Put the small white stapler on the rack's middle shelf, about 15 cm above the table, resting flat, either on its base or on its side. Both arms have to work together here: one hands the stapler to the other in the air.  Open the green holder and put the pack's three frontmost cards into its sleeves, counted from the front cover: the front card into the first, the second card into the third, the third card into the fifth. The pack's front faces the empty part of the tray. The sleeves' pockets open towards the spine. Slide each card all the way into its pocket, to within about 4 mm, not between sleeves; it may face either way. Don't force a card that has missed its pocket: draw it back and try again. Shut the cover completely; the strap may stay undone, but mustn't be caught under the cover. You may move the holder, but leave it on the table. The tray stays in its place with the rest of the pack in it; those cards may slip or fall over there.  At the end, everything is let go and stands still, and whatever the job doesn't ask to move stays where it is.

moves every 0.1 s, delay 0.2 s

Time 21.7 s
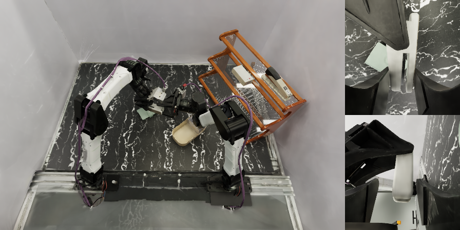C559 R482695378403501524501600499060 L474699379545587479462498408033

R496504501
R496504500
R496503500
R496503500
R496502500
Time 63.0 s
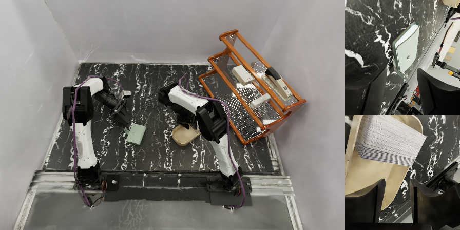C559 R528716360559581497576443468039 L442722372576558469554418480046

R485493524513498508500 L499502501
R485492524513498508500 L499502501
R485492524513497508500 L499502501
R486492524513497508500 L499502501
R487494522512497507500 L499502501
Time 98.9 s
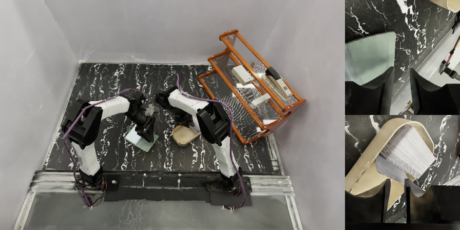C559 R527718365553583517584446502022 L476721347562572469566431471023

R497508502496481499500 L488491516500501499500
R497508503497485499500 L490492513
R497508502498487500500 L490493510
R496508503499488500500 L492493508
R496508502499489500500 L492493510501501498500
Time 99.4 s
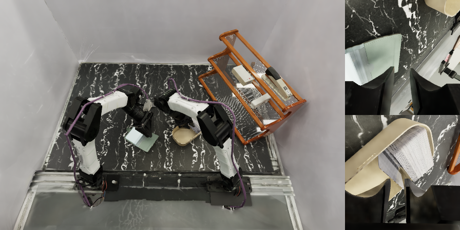C559 R527719365551583522581445519022 L473720352562572469566431472023

R496507502499489500500 L492493511
R496507502499492500500 L494493509
R497509501498489500500 L496493507
R496510501498486499500 L498494505
R496511499497482499500 L499495504
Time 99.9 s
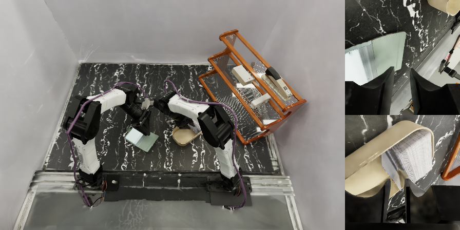C559 R527719365550583524578445530022 L471719354563572469566430471023

R495510500497481499500 L499495504
R495509502498485500500 L499495504
R495508504499491501500 L499495504
R495508504501495501500 L499496502
R496508503501497501500 L500498500
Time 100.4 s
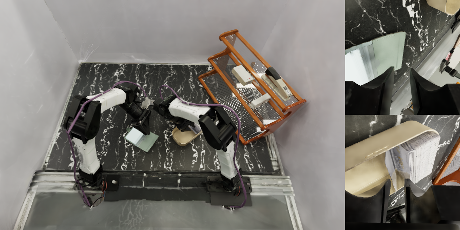C559 R527720364547584529570445546022 L471719355563572470565430470023

R496508502
R497508501
R497507501
R497505501
R498502501
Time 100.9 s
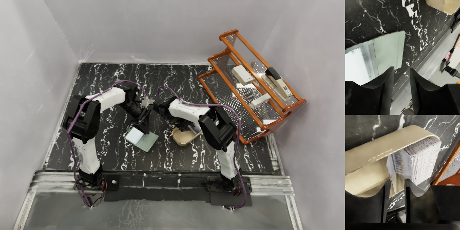C559 R526721364546584530569445547022 L471718355563571469565430470023

hold
hold
hold
hold
hold
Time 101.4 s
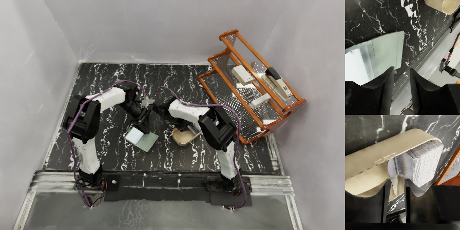C559 R525722365545584531570446547022 L471718355563571469565430470023

R500501499496499503487 L492501505499503499500
R499501499493498506487 L485501511499505498500
R498501498491497509490 L479501515498506497500
R496501498490497511500 L477500513499507497500
R496499498491498512500 L480497507499507498500
R495499498492498511500 L484496502499507498500
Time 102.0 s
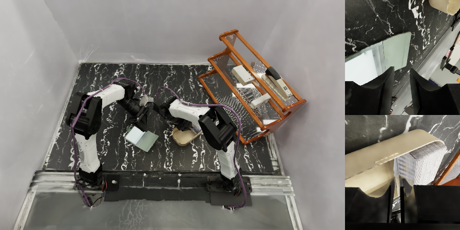C559 R526722365540587527570451552008 L466720361564569466562428469023

R495500498493498510500 L487495501499507498500
R495501498493499509500 L488497500498506499500
R496501498494499509500 L488497501498505499500
R496500498494500509500 L488498500498504499500
R495499498495500508500 L489497500498504500500
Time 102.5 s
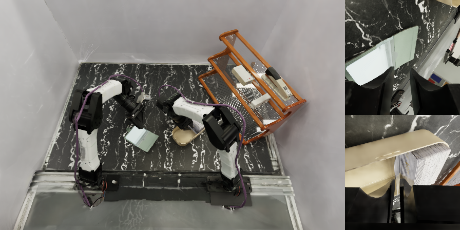C559 R525722364535591523571459557008 L462719363563567462558426466023

R495498499493500511500 L492497499499503500500
R495498499491499513500 L494497498
R495497500489500516500 L496498496
R494496500489500517500 L496498497
R493496499491500515500 L496498497
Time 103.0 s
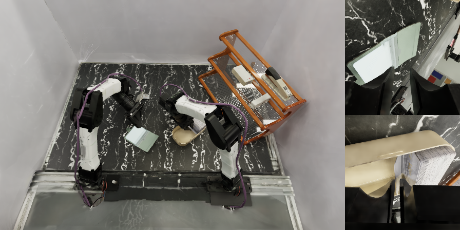C559 R526722364526595515574470560008 L461719364563566460556425465023

R491496499494499511500 L496498498
R490495499497499509500 L497498498
R491495500498500507500 L497499499
R492495501499500507500 L498500500
R492495501499500506500
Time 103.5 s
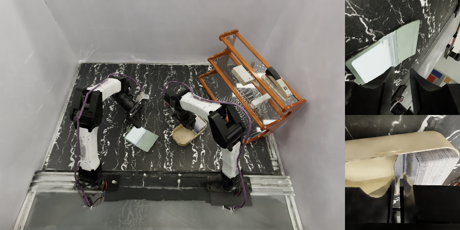C559 R526723363520598509576479562008 L460719363563566459556425465023

R494495502500501505500
R495496503500501504500
R497497504
R498498503
hold
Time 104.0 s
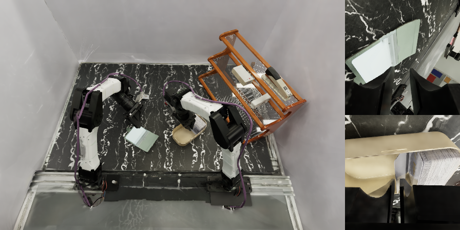C559 R524722363515598508577483561008 L460719363563566459556425465023

hold
hold
R500500501501500499491 L496504503499499499500
R500500501501500499491 L491508506
L488512508498498497500
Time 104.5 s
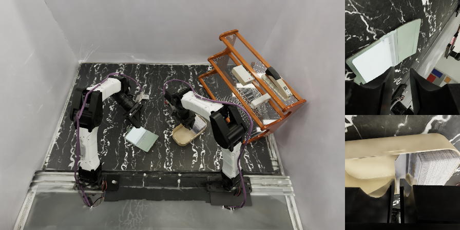C559 R524722363515599508577483561003 L459719363562567459557425465023

L487514508498498497500
L492510504498499497500
L497507502
L501506500
L502507500
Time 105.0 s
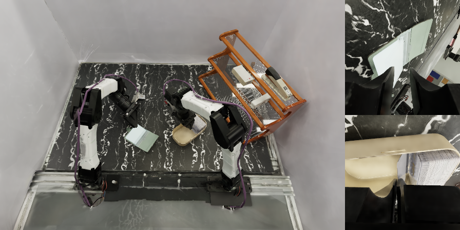C559 R524721363515599508577483561002 L455723367565565460557424468023

L501509500
L501509500
L501510501
L501511501
L501511501
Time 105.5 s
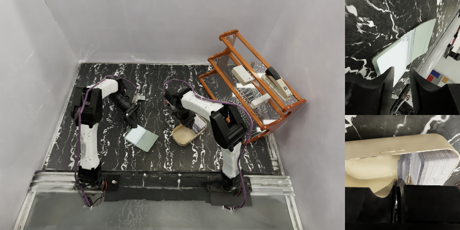C559 R524721364515598509577483561001 L454725366564564459556424468023

L501510501
L501508500
L502506500
L502506499
L502506499
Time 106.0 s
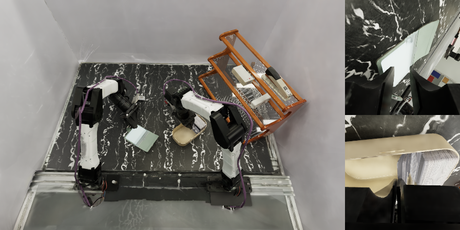C559 R524721364515598509577482561001 L454726367565565459556424468023

L502506499
L502506499
L501505499
L501505499
L500505499
L499505499
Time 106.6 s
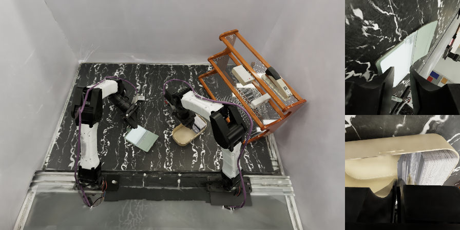C559 R524721364515598509577482561001 L455726367566563460555422469023

L499504500
L499504500
L498504500
L498504500
L498504500
L498504500
L498504500
L498504500
R500499500497500503499 L498504500
R500498500494500507499 L498504500
R501497500492499510499 L498504500
R501497501490499512499 L498504500
R501497500489498513499 L498504500
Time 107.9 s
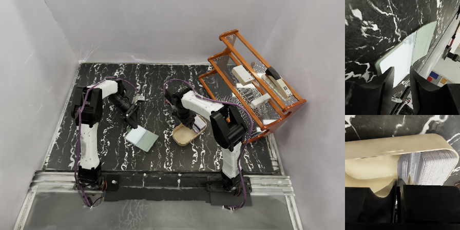C559 R524721364513599507578485561001 L455726367567562460554422469023

R501497499489498513499 L498504500
R501497499488497513499 L498504500
R500497499488497513499 L498504500
R500498499488497514499 L498504500
R501501497487496513499 L498504500
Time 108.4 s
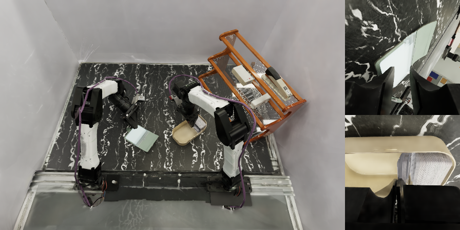C559 R526720367497600499580503559001 L455726367567562460554422469023

R502503495486496513499 L498504500
R501502495486496513499 L498504500
R501502495486496513499 L498504500
R502501496486496514499 L498504500
R501501495489496511499 L498504500
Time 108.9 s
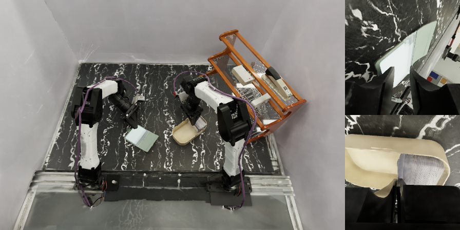C559 R527720368486598490579518559001 L455726367567562460554422469023

R500501494491496508499 L498504500
R498501493494496505499 L498504500
R497501492494497504499 L498504500
R497501493494498504499 L498504500
R497501493494498504499 L498504500
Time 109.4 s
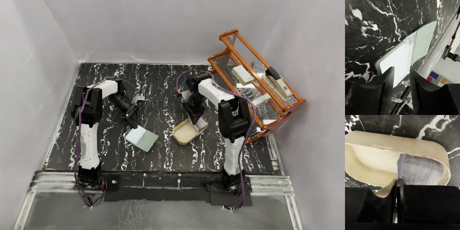C559 R528720369480597485577525558001 L455726367567562460554422469023

R497501493495498503499 L498504500
R497500494496499503499 L498504500
R498500495 L498504500
R499500497 L498504500
L498504500
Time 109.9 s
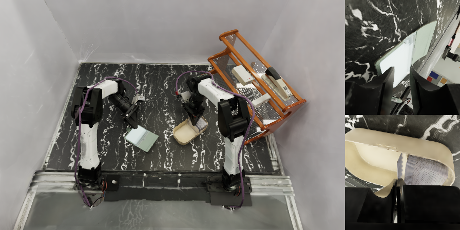C559 R528720367477595480575530559001 L455726367567562460554422469023

L498504500
L498504500
L498504500
R500498500501500499499 L498504500
R499496500502500500499 L498504500
R499490500503501498499 L498504500
R499485500504501497499 L498504500
R500478500504501495499 L498504500
R501472501506501493499 L498504500
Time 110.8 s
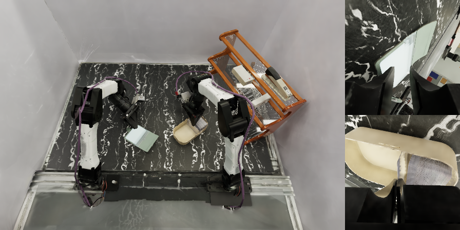C559 R527720367476595479575531558001 L455726367567562460554422469023

R500474502506501494499 L498504500
R500480499505501495499 L498504500
R501485498504501497499 L498504500
R501487500505501498499 L498504500
R500487501505501498499 L498504500
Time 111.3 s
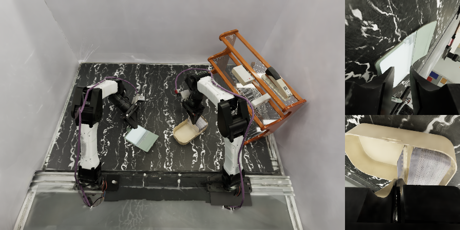C559 R528716367481596479577528558001 L455726367567562460554422469023

R499487501506501498499 L498504500
R499488501505500499499 L498504500
R499491501504500500499 L498504500
R500497501 L498504500
R500501502 L498504500
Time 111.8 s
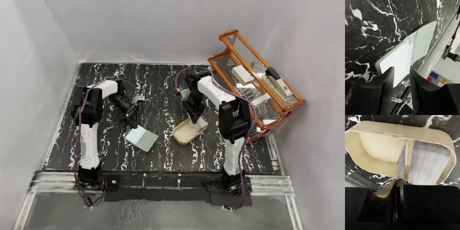C559 R528712367482597484577524559001 L455726367567562460554422469023

R500503501 L498504500
R500503501 L498504500
R500503501 L498504500
R500503501 L498504500
R500503501 L498504500
R500503501 L498504500
R500503501 L498504500
R499503501 L498504500
R499493501501498500499 L498504500
R498484500503496500499 L498504500
R496478499505493500499 L498504500
R495477495507490500499 L498504500
R491480490511485500499 L498504500
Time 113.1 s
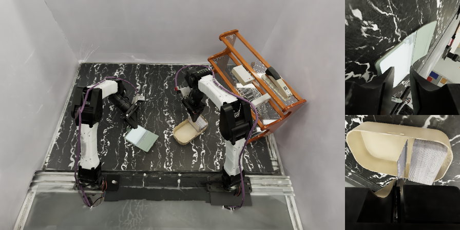C559 R527710368481597487577523560001 L455726367567562460554422469023

R488481488516482501499 L498504500
R486484488520480501499 L498504500
R484490489521479502499 L498504500
R483496494522479502499 L498504500
R482499498522479502499 L498504500
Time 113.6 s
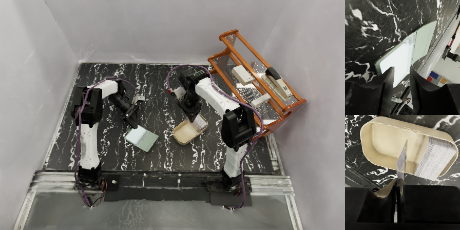C559 R521704362483599498561512578001 L455726367567562460554422469023

R481499499523479502499 L498504500
R479497501524479503499 L498504500
R478496501525479504499 L498504500
R477495501525479504499 L498504500
R477495502525479504499 L498504500
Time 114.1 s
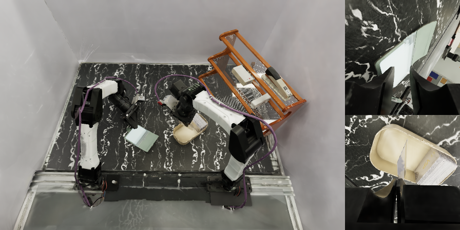C559 R515705358481597513541496591001 L455726367567562460554422469023

R476494503525479504499 L498504500
R476495503525480504499 L498504500
R476494502525480505499 L498504500
R475494502525480505499 L498504500
R473494501525480505499 L498504500
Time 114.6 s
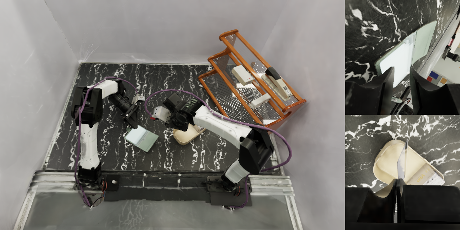C559 R508705354473592528516475596001 L455726367567562460554422469023

R470496501526480506499 L498504500
R468498500526480506499 L498504500
R467500498526480506499 L498504500
R464499499526480507499 L498504500
R463498498526480508499 L498504500
